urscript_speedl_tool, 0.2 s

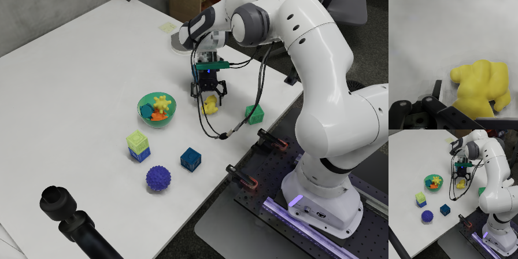R 61 936 835, 6 70 -71, -100 0 -9, 87. Camera 955, 0 79 61, 100 0 0

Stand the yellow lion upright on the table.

speedl(in_tool([0.000, -0.002, 0.004, 0.01, 0.01, 0.00]), a=5)
rq_move(0)
